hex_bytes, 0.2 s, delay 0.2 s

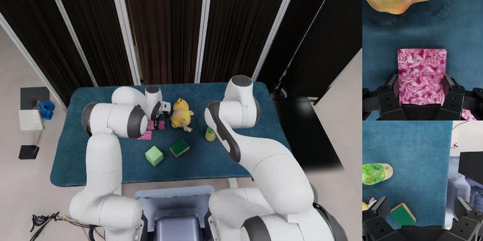R 216 867 519, 1 100 -1, 8 -1 -100, 85. L -132 1172 747, 0 100 0, 0 0 -100, 55. Camera 1188, 1 83 55, 100 -2 0

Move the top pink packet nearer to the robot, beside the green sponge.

8008008008008008000048097F97E37FC7FA7FF2D1
